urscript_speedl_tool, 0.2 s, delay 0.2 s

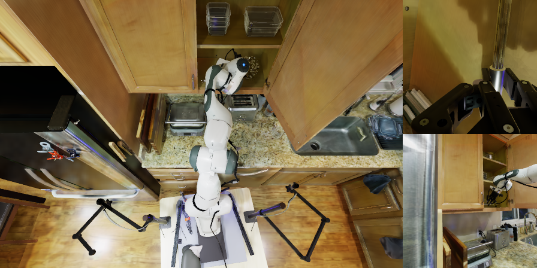R 112 888 884, -25 78 57, 30 62 -72, 19. Camera 1436, 0 89 47, 100 0 0

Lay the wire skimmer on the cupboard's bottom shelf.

speedl(in_tool([-0.001, 0.001, -0.004, -0.02, 0.01, 0.00]), a=5)
rq_move(140)
